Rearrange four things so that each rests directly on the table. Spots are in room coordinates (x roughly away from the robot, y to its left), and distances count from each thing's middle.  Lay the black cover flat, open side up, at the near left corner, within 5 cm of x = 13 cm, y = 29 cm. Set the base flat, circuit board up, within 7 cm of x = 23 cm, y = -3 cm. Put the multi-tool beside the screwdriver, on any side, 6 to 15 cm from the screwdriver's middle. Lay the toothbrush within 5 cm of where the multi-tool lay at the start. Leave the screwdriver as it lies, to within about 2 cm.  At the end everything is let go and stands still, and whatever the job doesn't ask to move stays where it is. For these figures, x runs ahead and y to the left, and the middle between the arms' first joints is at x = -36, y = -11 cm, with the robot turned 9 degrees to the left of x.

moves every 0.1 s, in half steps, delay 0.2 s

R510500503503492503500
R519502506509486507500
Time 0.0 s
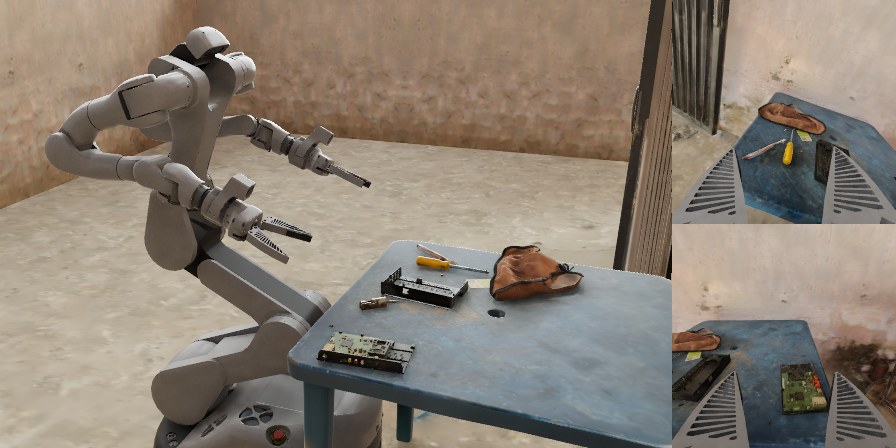C520 R480657630587536466463502407119e337618706 L524655755587537469479470407119e365613794

R536500510512478510487
R546500515514472514487
R558500519509470518486e614646346
R566500523502470518492e640624324
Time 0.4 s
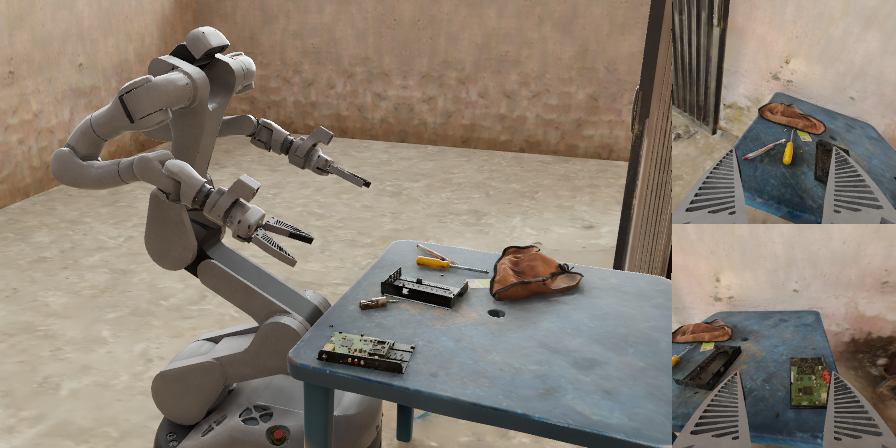C520 R484660632587546482476508403105e346632693 L524655755587537469479470407119e365613794

R568508524495472521487
R568514524491478522492
R543514508490486520500e551474294
R543528512484488527492e580462299
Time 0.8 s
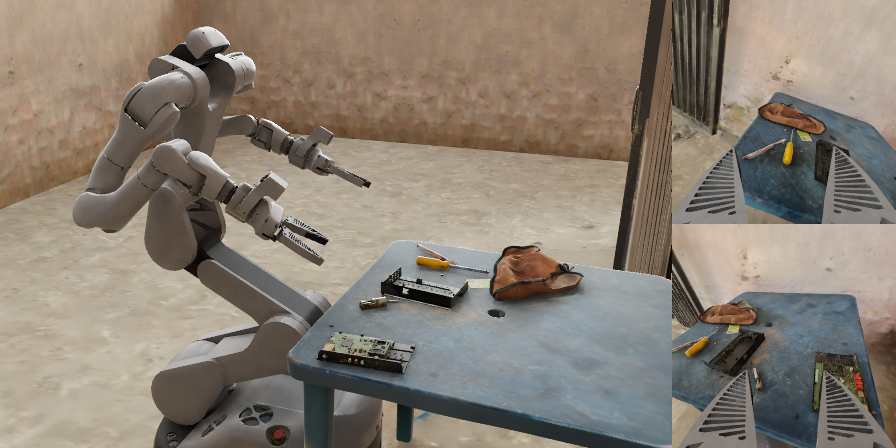C520 R496663639583556499493508401087e365649664 L524655755587537469479470407119e365613794

R551538518478488533492e612450300
R548534515479490531500e603440322
R549542506474494535492e613410314
R549550501471496536492e617328277
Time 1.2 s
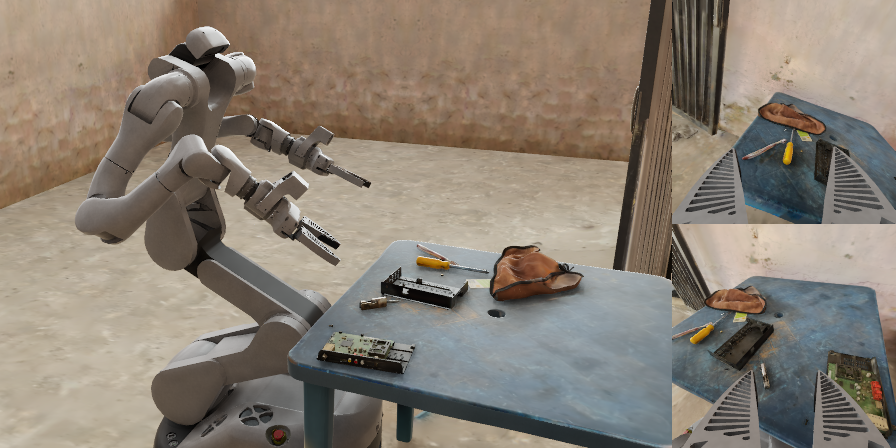C520 R503667647576565502500504400078e376643637 L524655755587537469479470407119e365613794

R543538478472502527500e607300302
R541540460473506525492e613306348
R549540454478504523492e630326395
R545522449481510518500e617330419
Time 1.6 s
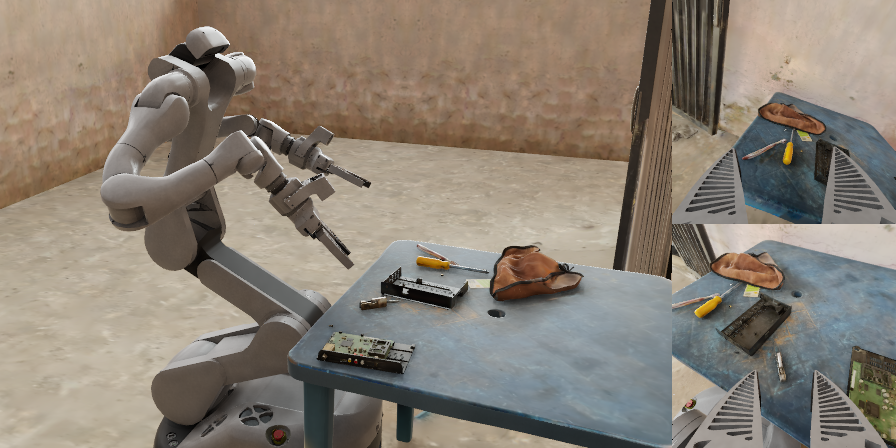C520 R508677657563578502509495401066e394626612 L524655755587537469479470407119e365613794

R553522453479512518500e643316437
R556528456484508521492e639342456
R557532452486504520492e626366471
R558530449488500519500e608388482
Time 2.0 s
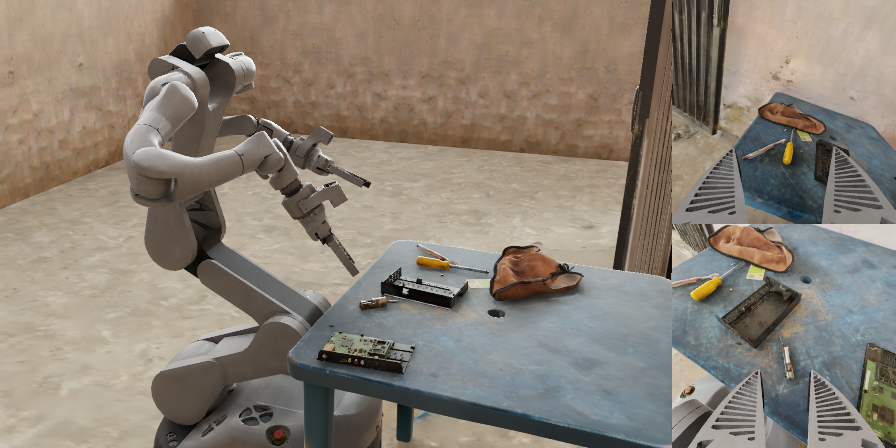C520 R512685662555584501512494401057e409611603 L524655755587537469479470407119e365613794

R558520455490496514500e588414491
R559496470495496504500e559446500
R540492494502492499491
R513508506507490502491
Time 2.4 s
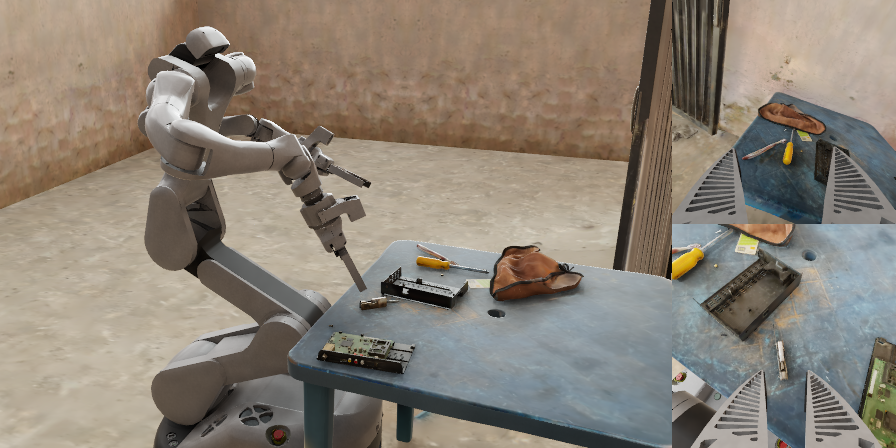C520 R519691656546589499514491401052e422599601 L524655755587537469479470407119e365613794

R504514501505492502500
R503512497505494502500
R504512499505494502500
R504512499505494502500
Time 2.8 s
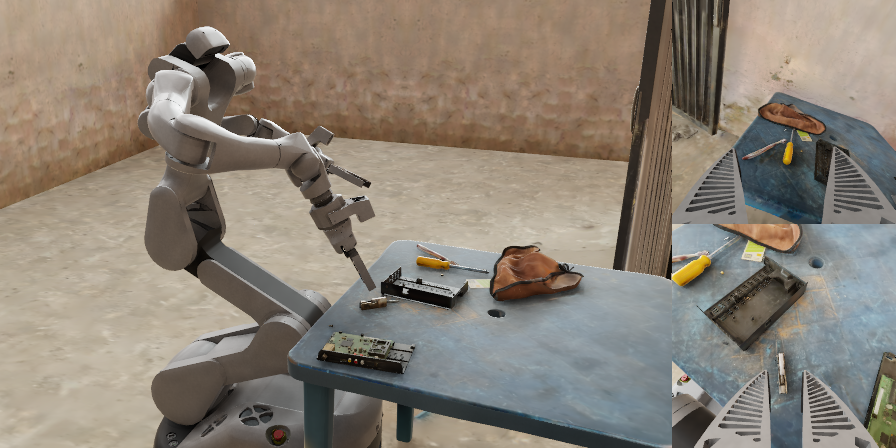C520 R521693658545589506521497402043e424597601 L524655755587537469479470407119e365613794

R504512499505494502500
R503508497
R503504497
R501500497
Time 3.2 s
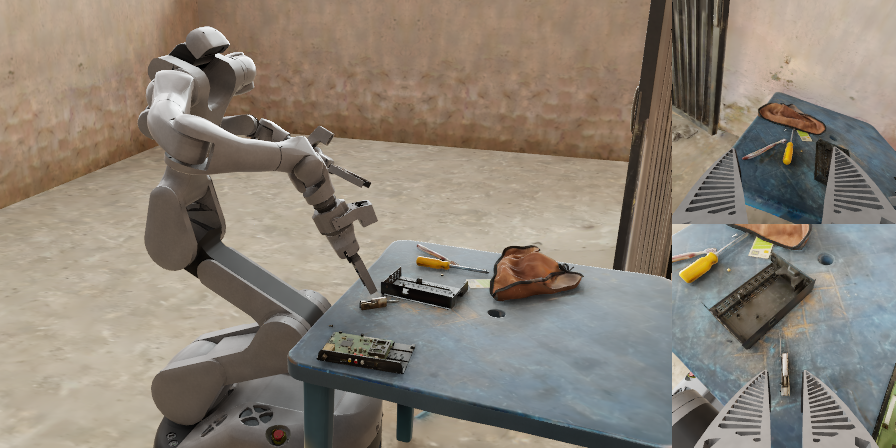C520 R521695658543590511524500403043e424597601 L524655755587537469479470407119e365613794

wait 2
R504524499
R503550497
R499554503
R495546504
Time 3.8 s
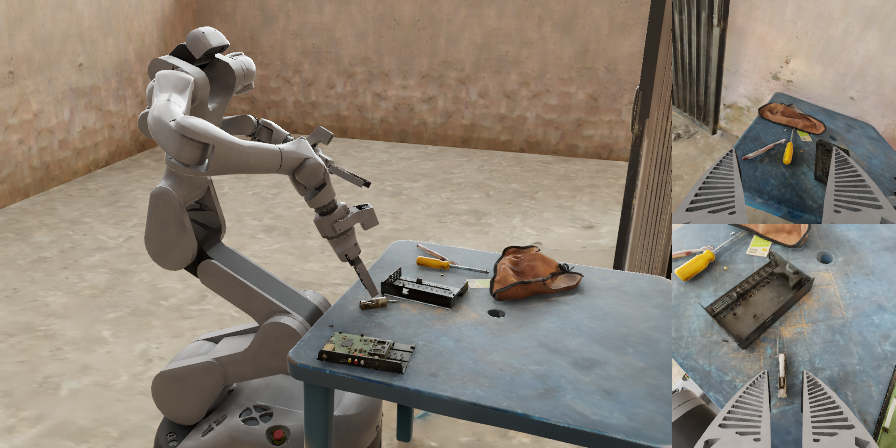C520 R522699657543589510525499403043e424599601 L524655755587537469479470407119e365613794

R497530503
R497520503
R499512503
R499508503
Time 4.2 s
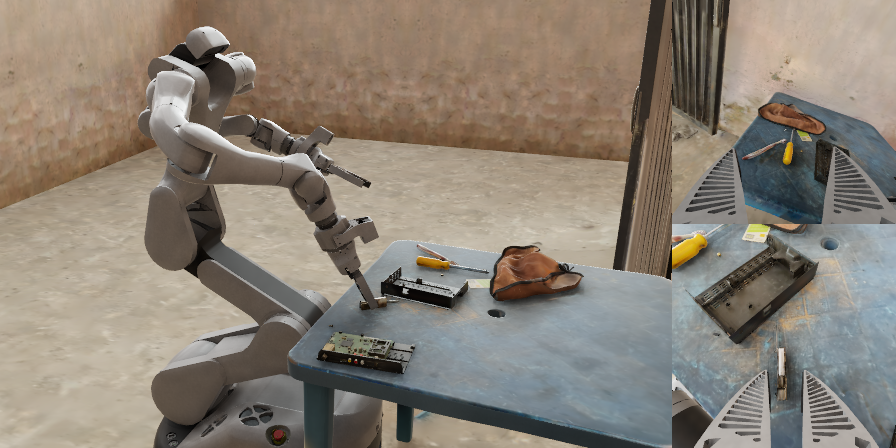C520 R522705658543590511524500403043e424602602 L524655755587537469479470407119e365613794

R498504501500500500460
R500504500500500500460
R498504501501500502478
R498504501501500502489
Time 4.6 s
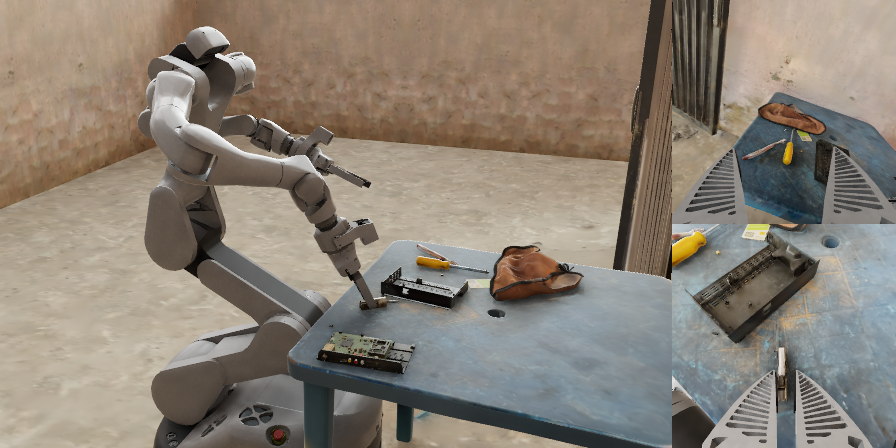C520 R522706658543590511525500403012e424602602 L524655755587537469479470407119e365613794

R496502499500500500489
R496502499500500500489
R496490499
R497476499
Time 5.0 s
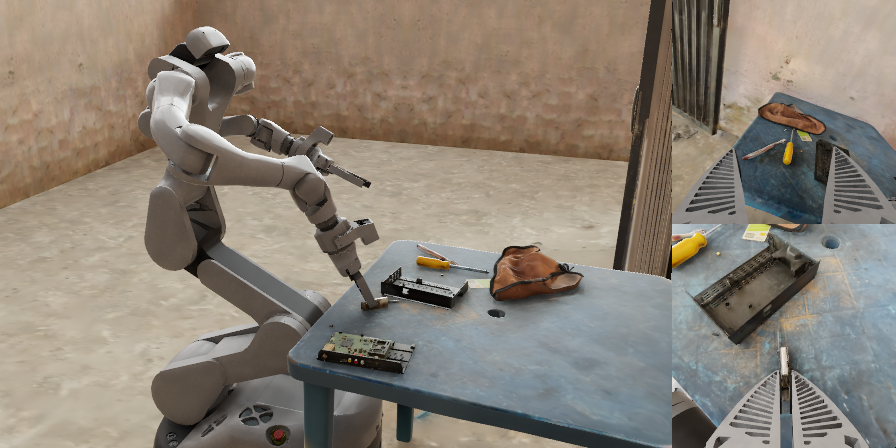C520 R522706658543589511525500403012e424602602 L524655755587537469479470407119e365613794

R499452498
R506434498
R509436497
R509448495e499492496
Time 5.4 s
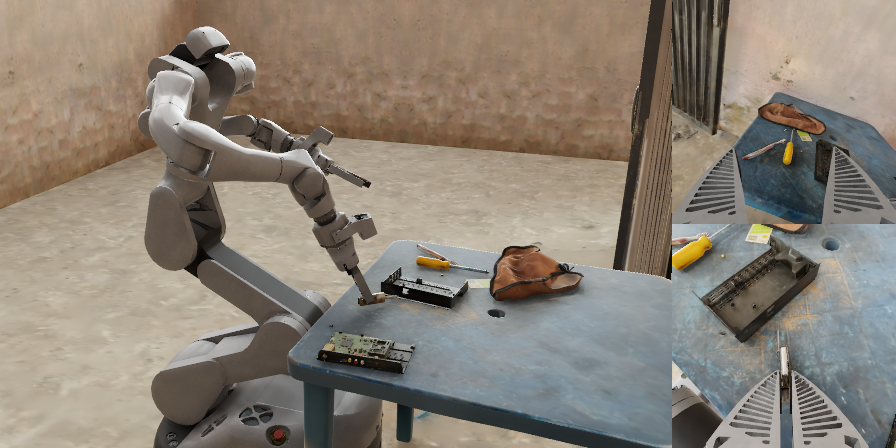C520 R521699658542590511524501403012e424600602 L524655755587537469479470407119e365613794

R507468495e498500501
R497494499
hold
hold
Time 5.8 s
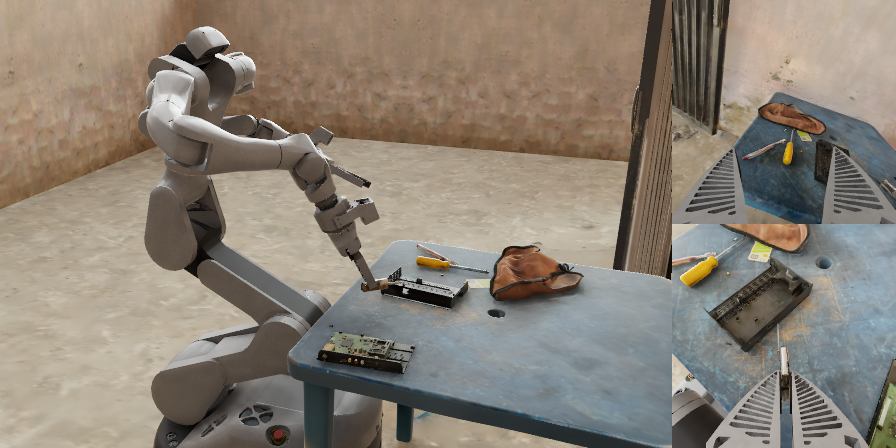C520 R522693658543590511525500403012e424598601 L524655755587537469479470407119e365613794

R500496500
R500496500
hold
hold
hold
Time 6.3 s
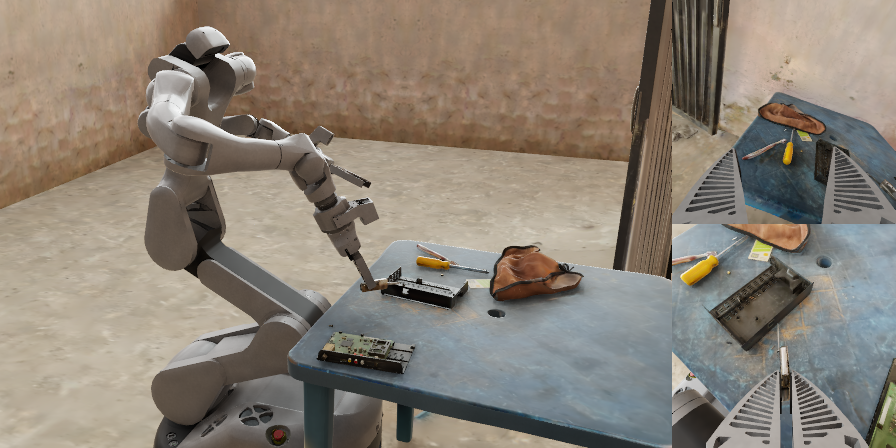C520 R522693658543590511525500403012e424598601 L524655755587537469479470407119e366615795

hold
R510498522500488500490 L513502502503508503500
R520498544500478500490 L528504501505516507500
R530494559500472500490 L547502489510524509487e608620559
R533494567500470500490 L560504484514528510487e658634577
R525494546499478498490 L548496485510520505495
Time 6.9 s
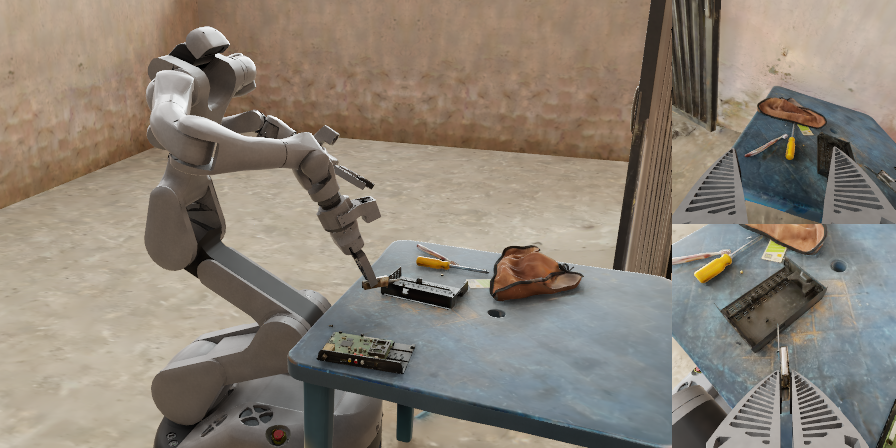C520 R524693665540590517536501407012e429598603 L528658757582544463473472408111e375625799

R526494548499478498490 L548500487512518504493
R530494559499472498490 L554516491518520508492e659550574
R527494550499478498490e541510525 L546508492515516507500e628516583
R525494551500478500490e543510529 L547512500519514506492
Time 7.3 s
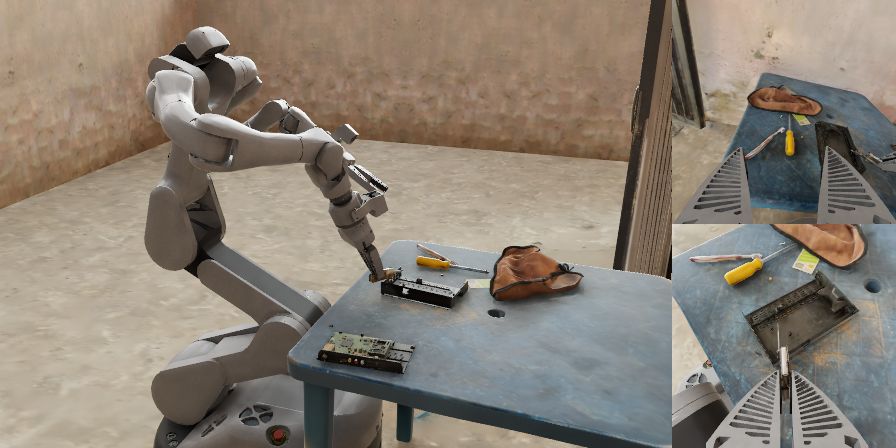C520 R529692676537590523552501415012e438598607 L537661754572553456461478410096e401639812

R522504560501470502490 L552526498525518510492
R520500550500476500490 L544520503520514508500e616444590
R522498549497478499490 L547518506522512507492
R526500559498472501490 L549530493523516511492
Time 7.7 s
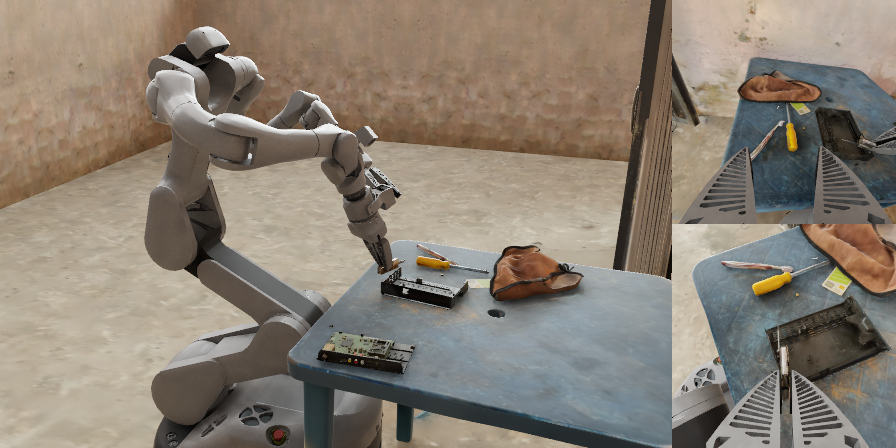C520 R534691686533589530565501424012e447598613 L545665753564563457454487412088e427635829

R520496550500478500490 L546518503520512508500e605432543
R525494552499478498490 L544516505520512508492e601420533
R529496562499470498490 L548528497523514511492
R525494552501476497490 L546514503519510506500
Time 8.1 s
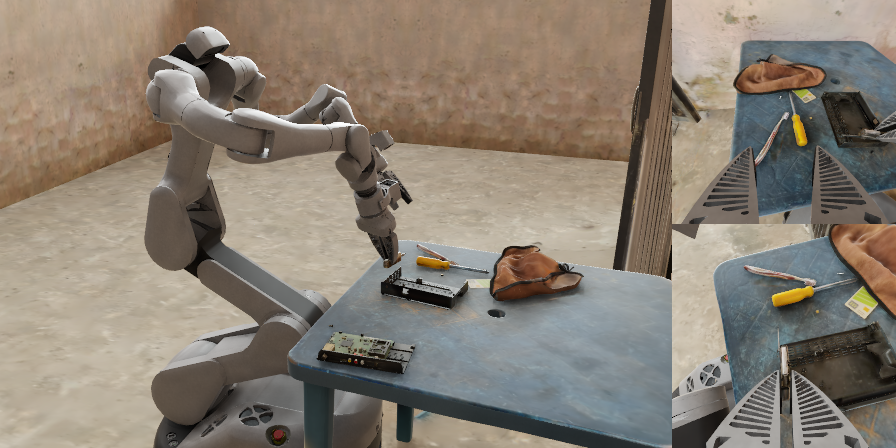C520 R538692695528590534577501436012e454597619 L551672751554574459446494416075e448623837

R527494552501478497490e534500541 L548510504519510506492e589408506
R530498559499472498490e541502555 L543530495521516511492e607388495
R520498555500478500490 L550510509517510505500
R520508555500476500490 L559500510517512505492
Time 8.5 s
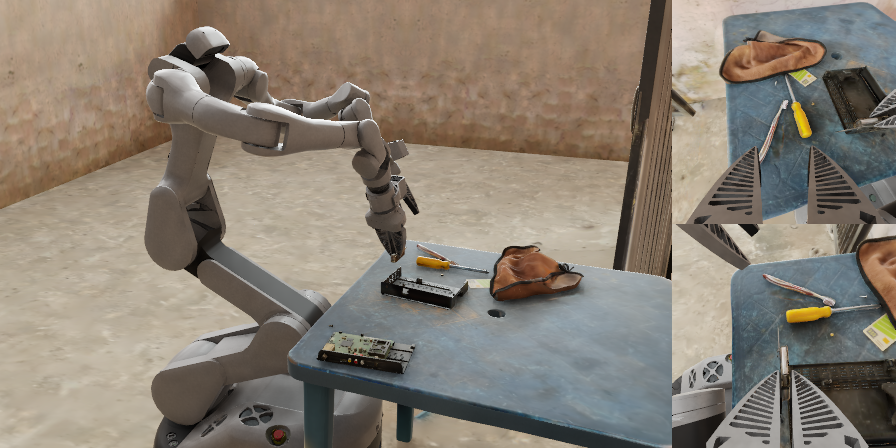C520 R543691705522590539587500451012e461596627 L556682749541584465437499422061e468610837

R527516558499470498490 L548524497517518513492e594446455
R521510548499478498490 L553496500512512504500e568448469
R514520533499486498490 L558480500508510499492
R510534522500486500490 L535506498508514505492
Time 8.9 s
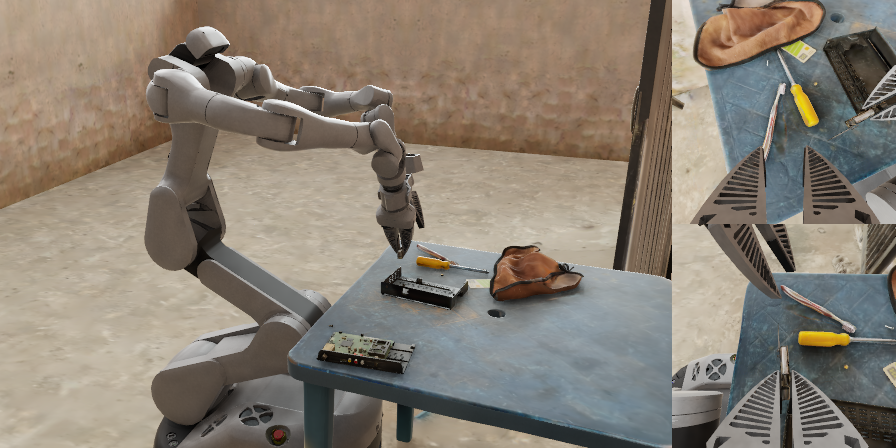C520 R547693715515590542594501465012e467597637 L563687749532590471430502429052e483599831

R506538523500486500490 L530508494506514506500
R505532519500490500490 L527500492504510505500e536462476
R500528513 L521500494503510503492e532458482
R498526505 L533488498502510499492
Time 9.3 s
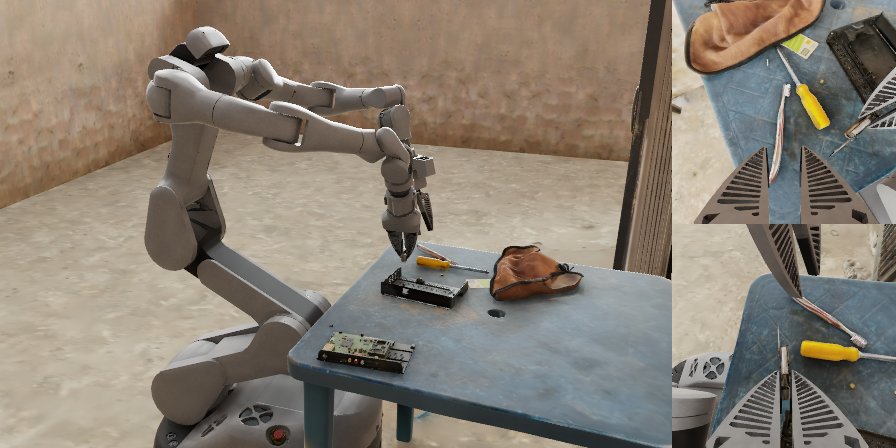C520 R549699719512590543596500472012e469599643 L565693749523594474423501437043e492594826

R496522501 L529490498500508500500
R498518501 L519496495500508500500
R500516500 L512500493501506502500
R498516501 L511500494501506502500e517476488
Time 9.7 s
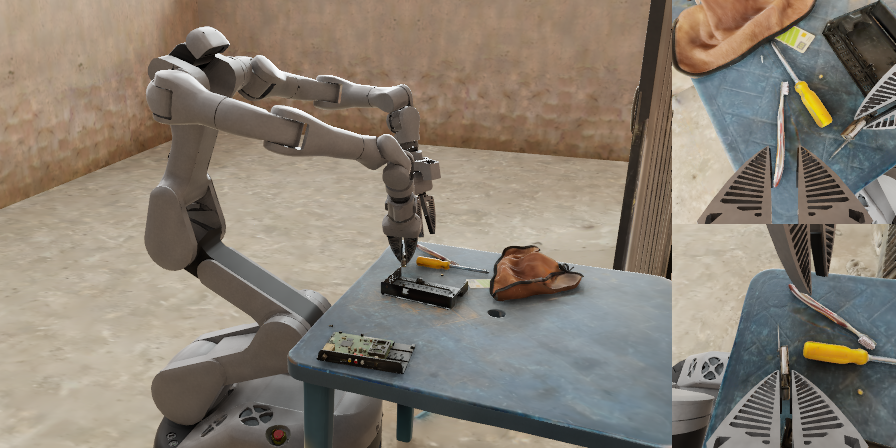C520 R549702720512590543596501472012e469601645 L569693749520595474419501442034e496589823

R497514499 L513500495500506500500e515474488
R497514499 L521488494499506498500
R500512500 L516492498
R498508501 L509494495
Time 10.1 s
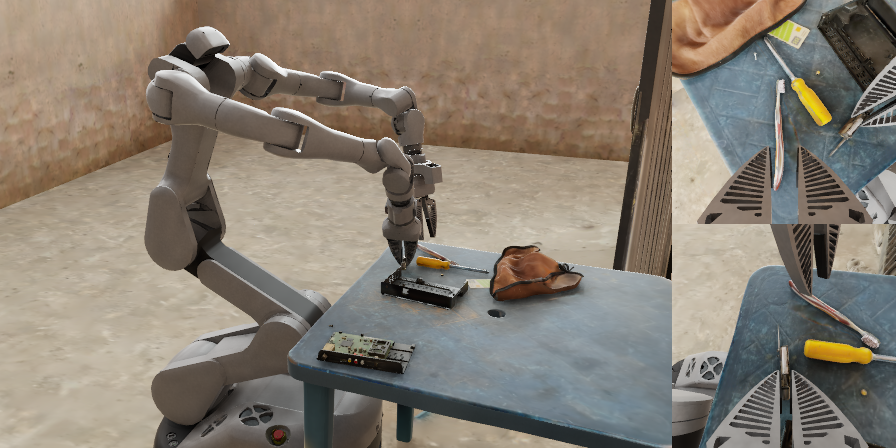C520 R549705720512590543596501472012e469603646 L569695749516595474416500446034e498586821

R498504501 L506498498
R497504499 L504500499
R497504499 L504498499
R497504499 L504498499
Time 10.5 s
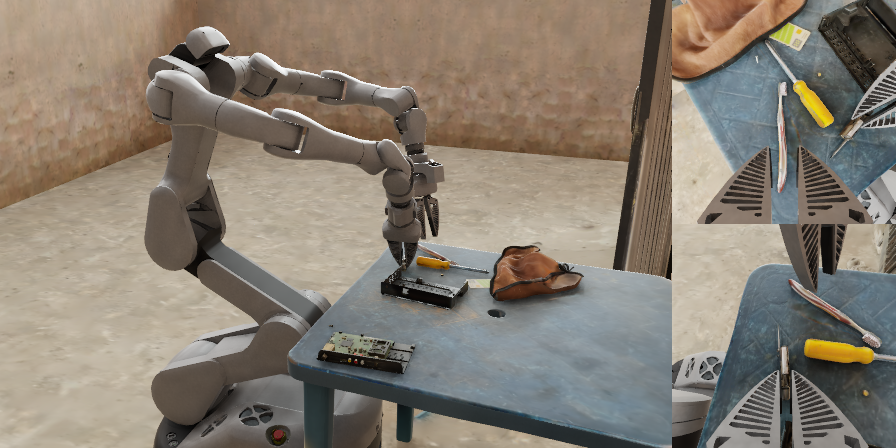C520 R549705720512590543596501472012e469603646 L570694748516595474416500446034e499585820

hold
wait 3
R500500500500500500518 L502518499
R500500500500500500518 L503532497
R500500500500500500516 L499538498
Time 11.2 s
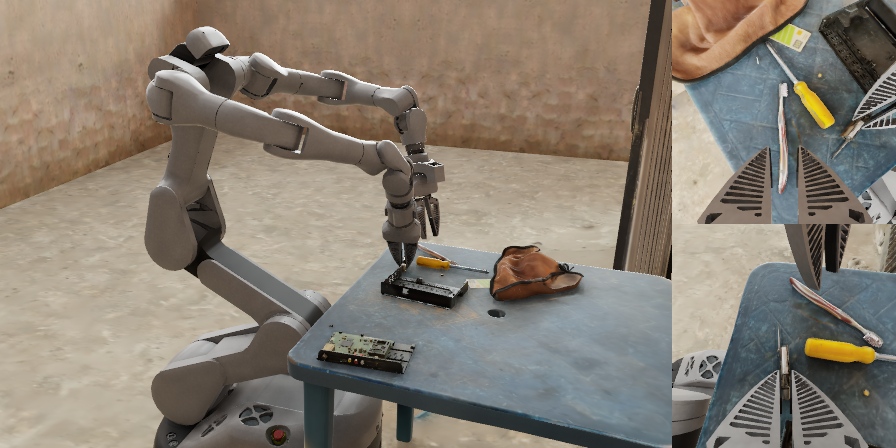C520 R549706720512590543596500473013e469603646 L571695748517595474416501446034e499586820

L499530498
L498526501
L498522501
L497520503e506494494
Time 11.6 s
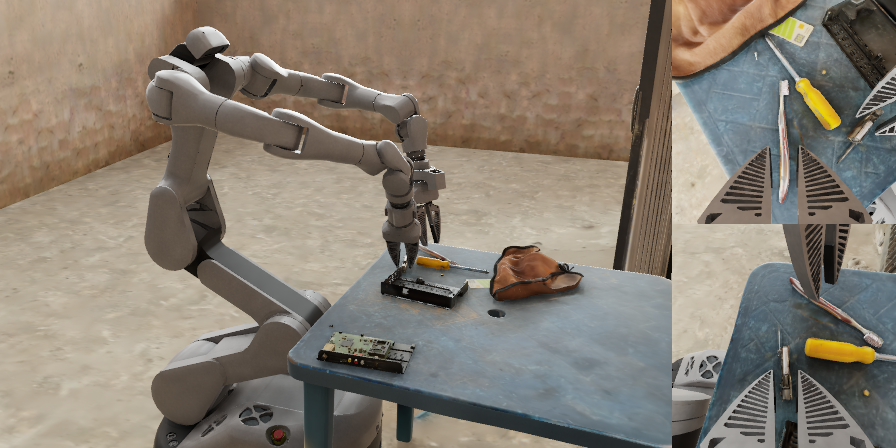C520 R549706720512590543596500473028e469603646 L572700747517595474416500446034e500588819

L499518503e506490494
L510500498
L506500498
L497508499
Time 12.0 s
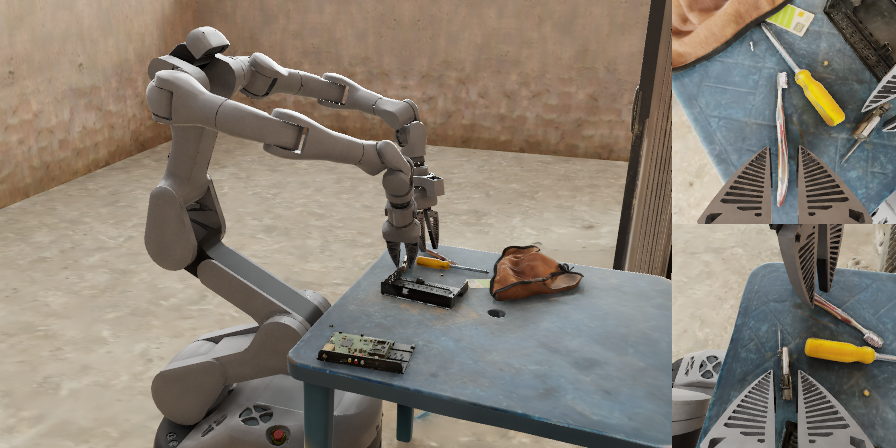C520 R549706720512590543596500473028e469603646 L571704748517595474416501446034e501588818

L497512499
L496512499
L494506500
L494504500
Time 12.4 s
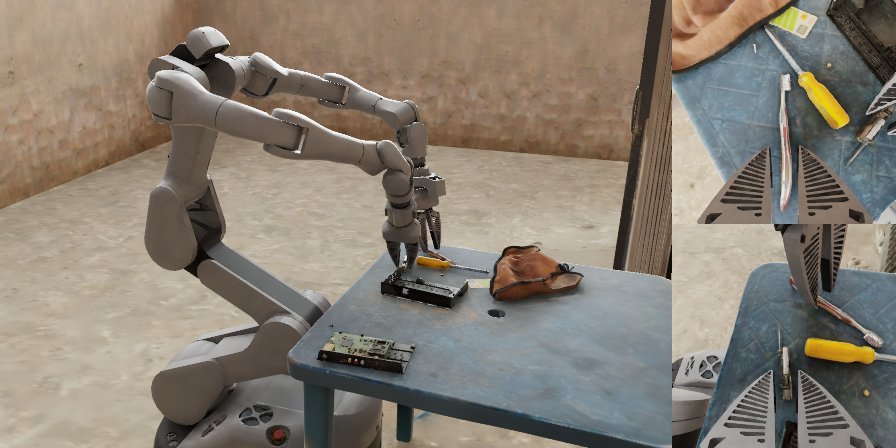C520 R549706720512590543596500473028e469603646 L572705748517595474416501446034e501588818

L496504499
L496504501
L496502501
L496502501
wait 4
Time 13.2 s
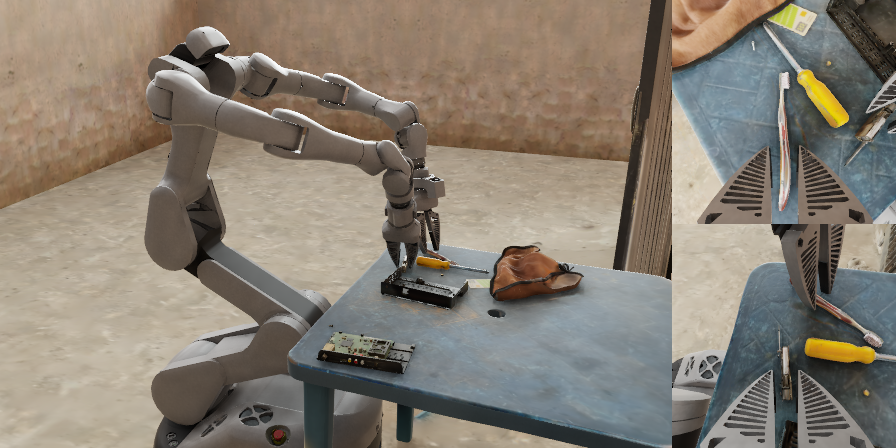C520 R549706720512590543596500473028e469603646 L571705748517595474416500446034e501588818

L499500498500500500466
L500500500500500500466
L500500500500500500486
L500500500500500500490
L500500500500500500490
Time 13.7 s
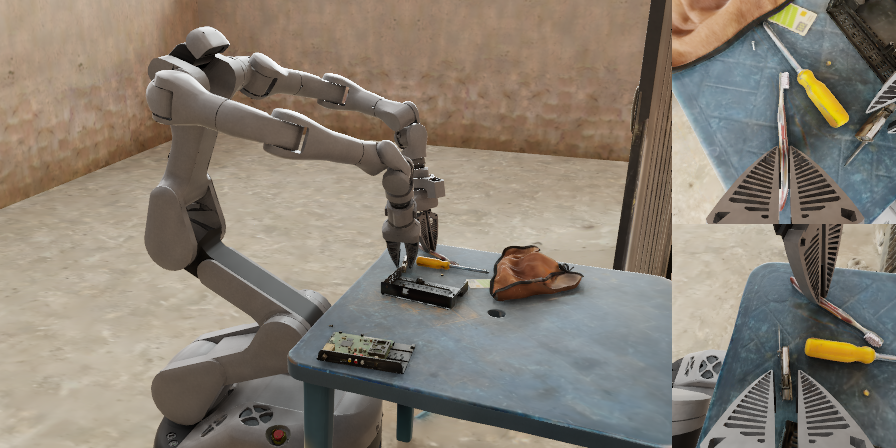C520 R549706720512590543596500473028e469603646 L571705748517595474416500446011e501588818

L499500498500500500490
R500482500 L500486500
R500466500 L500472500
R502430495 L503452501
R501404496 L502438499
R495410485 L504448501
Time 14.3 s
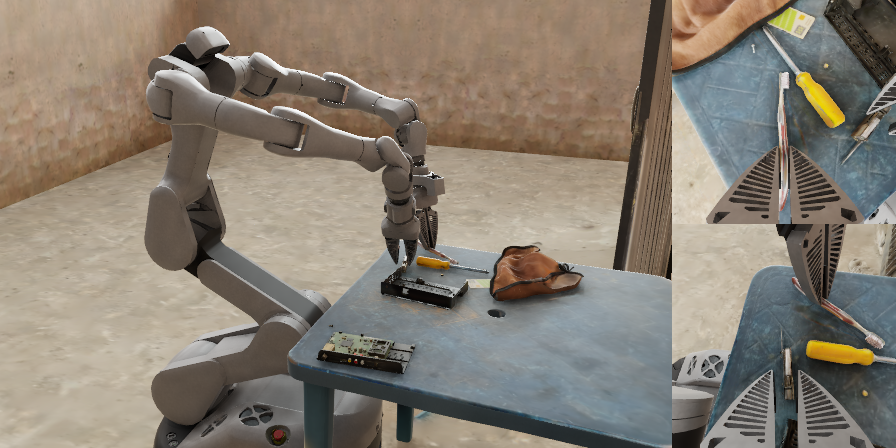C520 R548700720511590543596501474028e469599644 L571701747517595474416500446011e501586819

R487432477 L503466501
R487448477 L503476501
R491456482e490486472 L503480501e504478499
R495468487e491494482 L503484501e504476499
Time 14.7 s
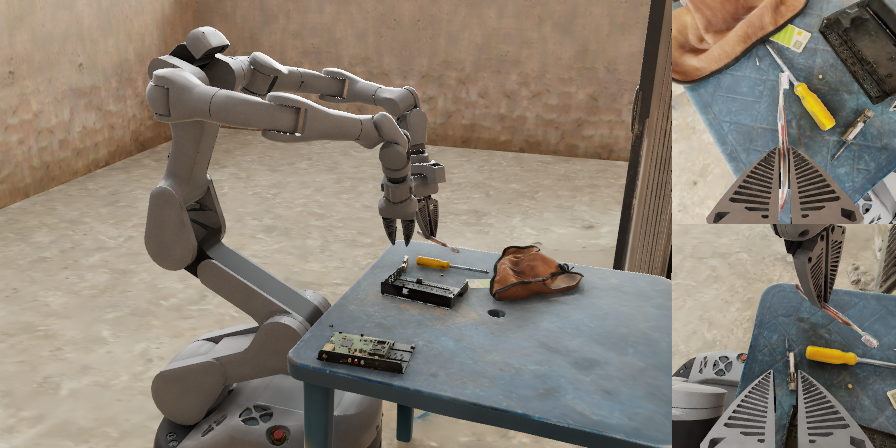C520 R545686717511590543596501474028e469592638 L571694747517595474416500446011e500583819

R490482484 L515482499
R491484486 L512488498
R493482488 L504496499
R495484491 L504498499
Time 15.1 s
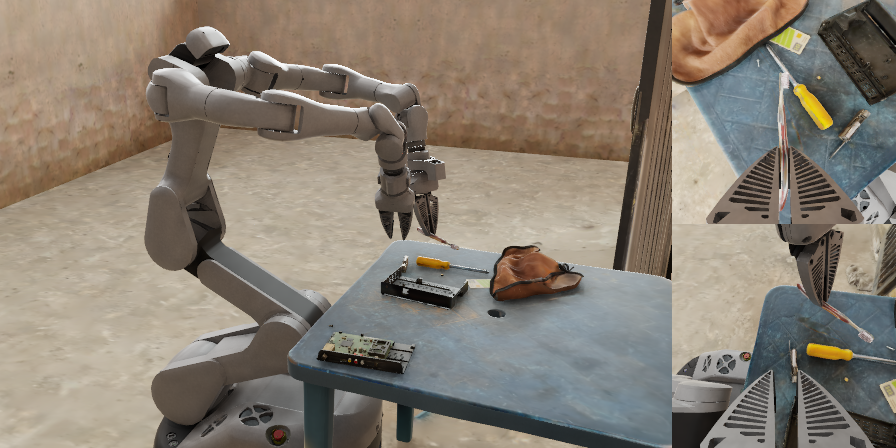C520 R543682715511590542596501474028e467590634 L571692748517595474416500446011e500580820

R497486492 L504498499
R499486492
R499486492 Le505484496
R500486494 Le505482496
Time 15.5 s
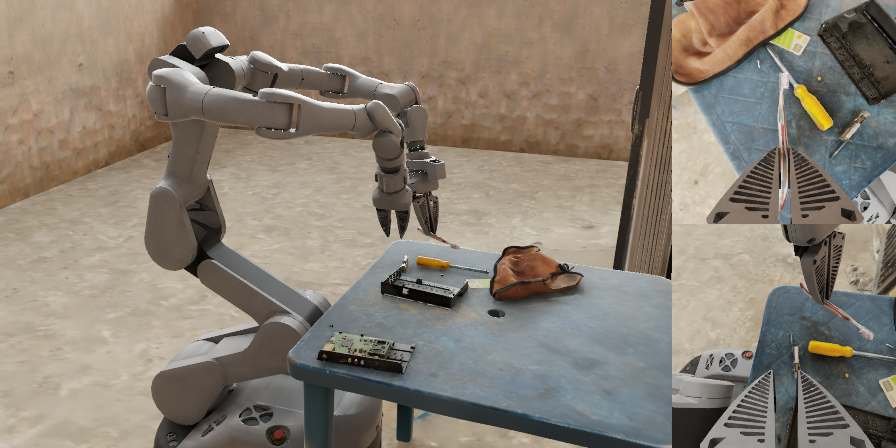C520 R541680714511590543596501474028e466589632 L571692748517595474416500446011e501580819

R501486496 L514484497
R503490497
R504492499 L491508505
R504494499 L493506505
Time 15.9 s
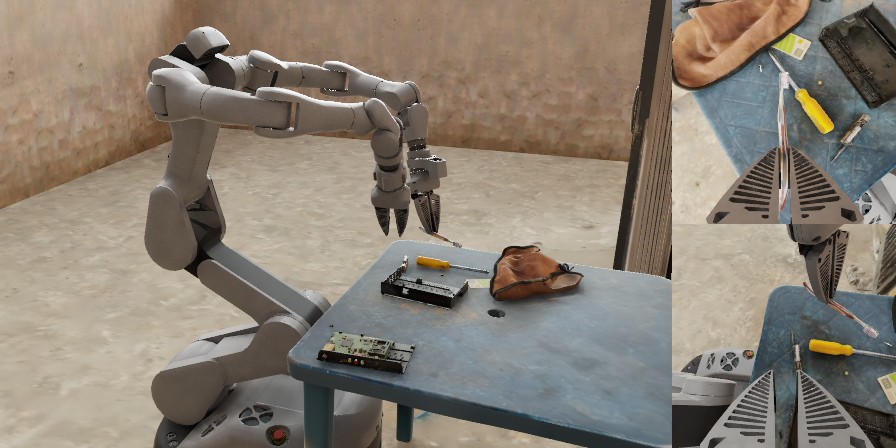C520 R540679713511590543596501474028e466588630 L572691747518595474416501446011e501578819

R504494499
R504494499
R502496499
hold
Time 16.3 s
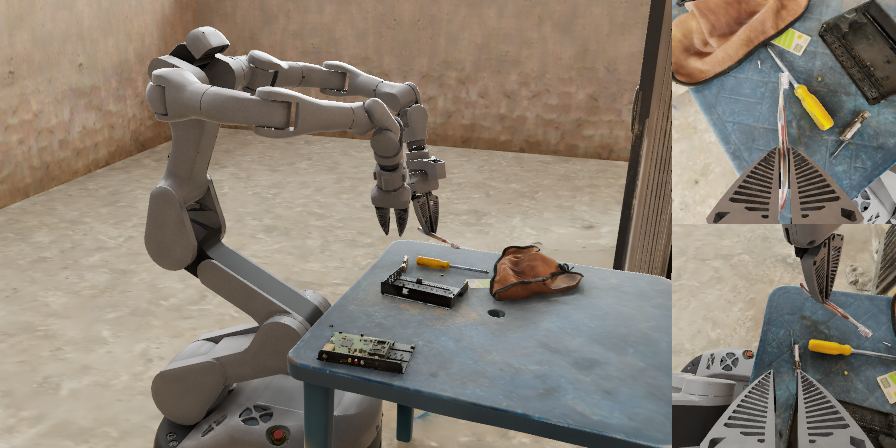C520 R540679713511590543596501473028e466588630 L571692748517595474416500446011e501578819

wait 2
R495500474500510500500 L489500481500504500490
R489502447498518501500 L477500461500506500490
R482508428499524503500 L469500450501506502490
R480510427499526503500 L467502450501508502490
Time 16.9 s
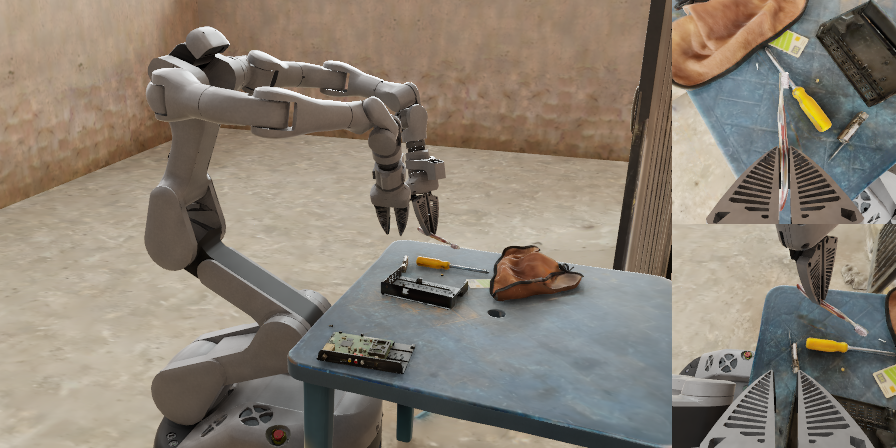C520 R540678708514590541594500467028e463588627 L570691744517595473415501448011e501578818

R478512423499526504500 L465504451501508502490
R484508450499516504500 L476504470
R486508450499518503505e472520476 L476504468501506502490
R483506440499522503505e464524471 L469502456501506502490e516492479
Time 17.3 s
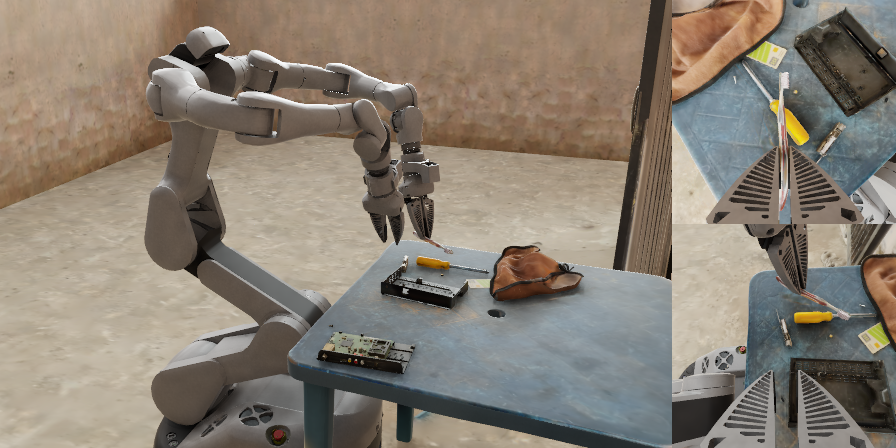C520 R537679695519590538588502453028e456590618 L565691735516595473413500451011e504579815

R472518423498526505500 L463502445501508502490e518490474
R482514451499518503500 L489490459499506498490
R484512450499518503500 L485492459499506498490
R482510438499522504500 L472498453500508500490
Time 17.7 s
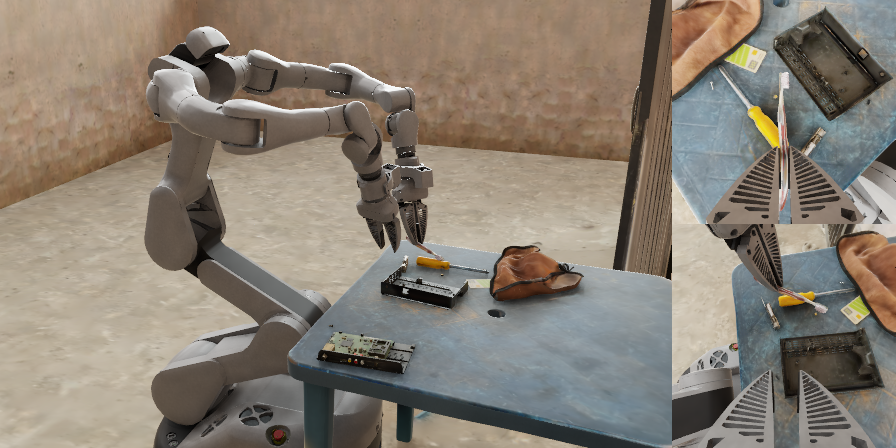C520 R534679684524591534580502440032e449592613 L559691727513595472411500455011e506579812

R479510425499526504500 L465498445500508500490
R484508450499516503500 L474502465e513488476
R482510451499516503500 L474504465503506501490e514484474
R481508441499522503500e463490475 L485486448499508498490
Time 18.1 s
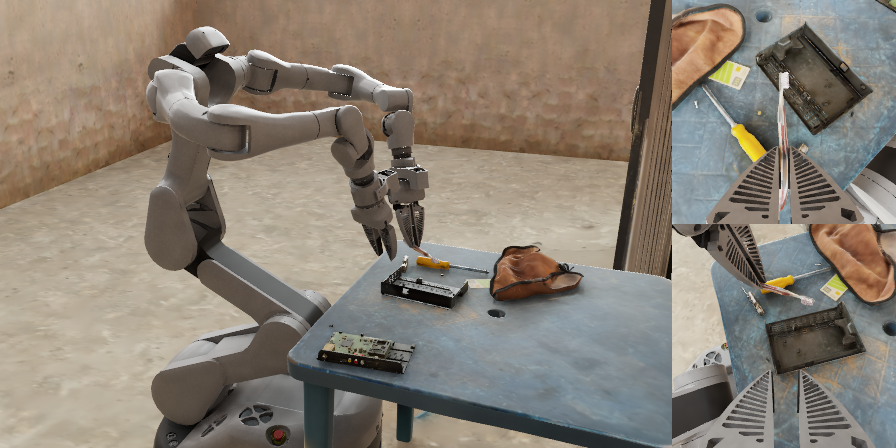C520 R532680672527591530571502429032e443593608 L553692719511595472409499458011e508579807

R479512425499526503500e456488473 L473490437499510498490
R492502450500516500500 L479500465
R491504452500518500505 L479500465500506500490
R485506442499522503505 L471500455500506500490e513484465
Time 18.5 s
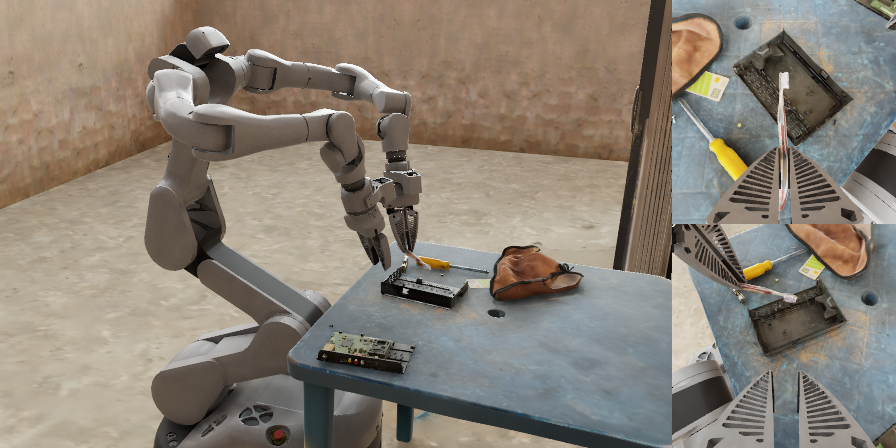C520 R528681661530592526560503420032e436593604 L549690709512595471407500463011e511578801

R483508425499526503500 L465500445501508502490e516480456
R486506450499518503500 L491488457499506498490
R486508450499518503500 L487492458499506498490
R483508440499522503500e467490486 L474498452500506500490
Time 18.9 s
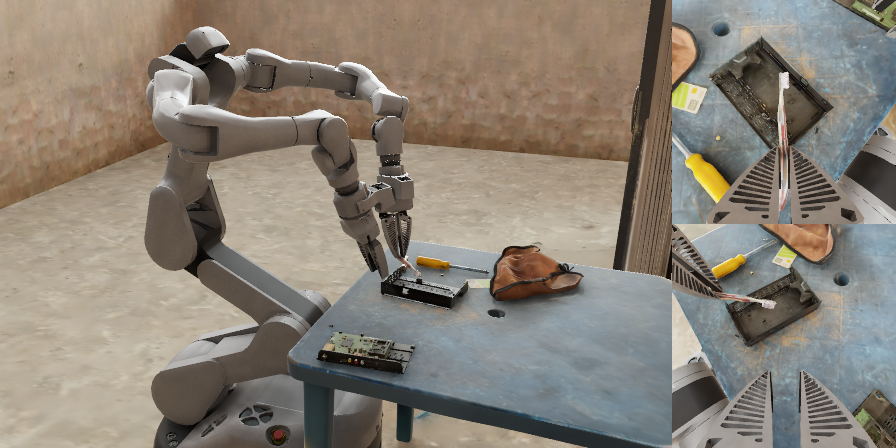C520 R526682650532593520547503412036e430592602 L544690701510595471406500467011e513577795

R482510426499526503500e460488485 L467498444500508500490
R495500451500518500500 L478500463e507480468
R494500449500518500500 L478500463500506500490e507476466
R486506437498522501500 L483488447497506499490
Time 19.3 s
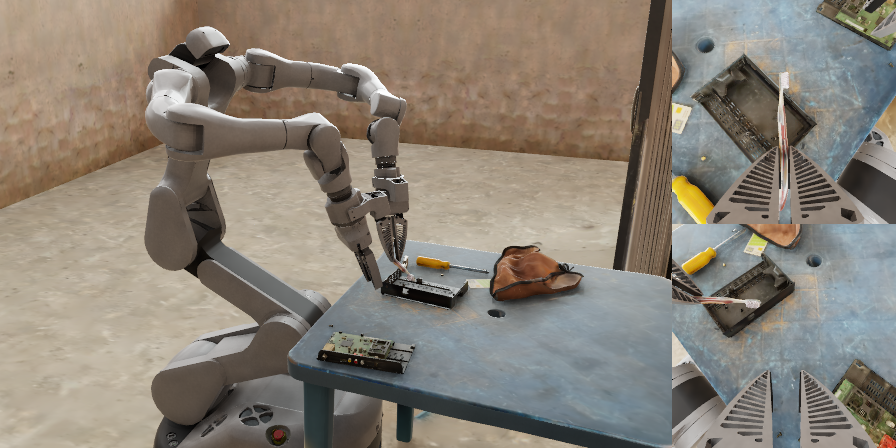C520 R523683639533593515534503406036e425591600 L538692693508596472404499471011e515576788

R483508423499526503500 L473490437497508499490
R487508452501518502500 L479498461500506500490
R489508451499518503506 L477500461500506500490
R484510440499522503506 L473500455500506500490e502488452
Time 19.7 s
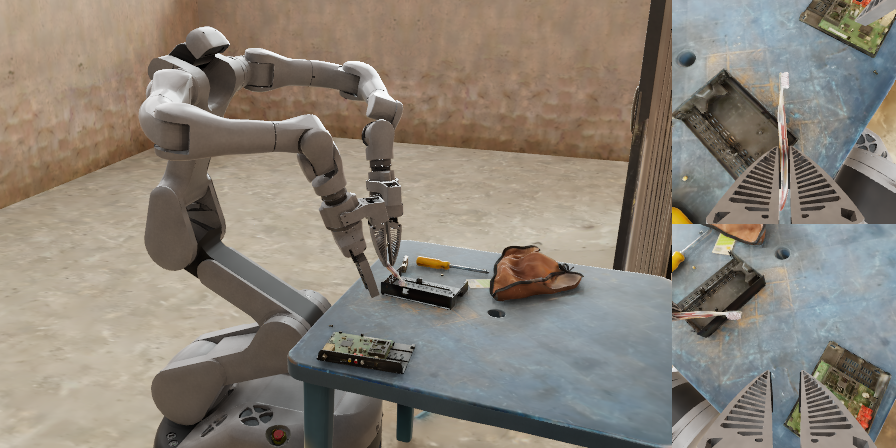C520 R520683627534594510521503402036e420591598 L534690683507595470403500475011e516574781

R482510426499526503500 L467500444500508500490e501486444
R487508452500518500500 L484492457499506498490
R487510452500518500500 L483504464499506498490
R482512438499524503500 L477516461500506500490
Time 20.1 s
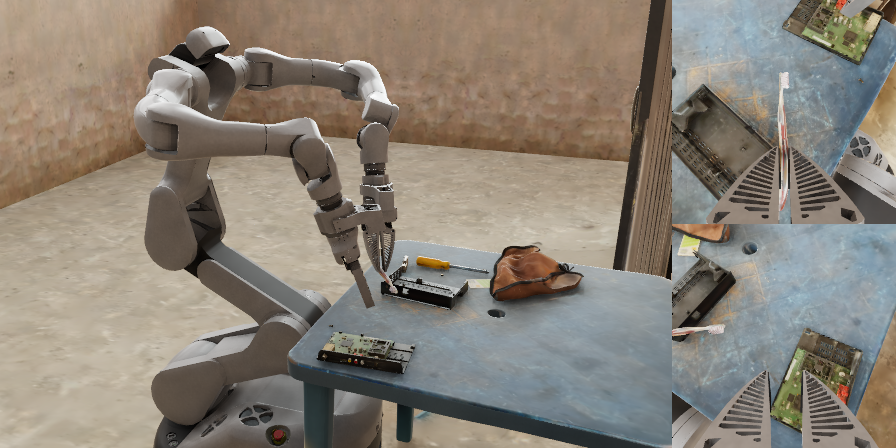C520 R518683616534594504506502400041e416590598 L529690675506595470402500479011e516573773

R479514425499528504500 L474522452500508500490
R487510452501518502500 L482516468
R487514454498516501500 L484526478e495502470
R484520450499520503500 L489536481500504500490e495506470
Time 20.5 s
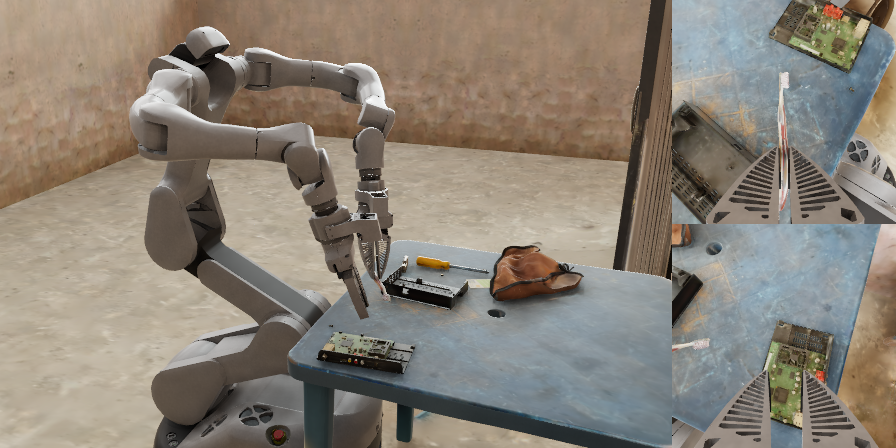C520 R515684605533594499492502400041e413590597 L525692667505595469402500483011e516574766

R483520449499520503500 L489526474
R487518458501516502500 L492522479
R488516468501512502500 L491522488
R492520479501512502500 L498522494
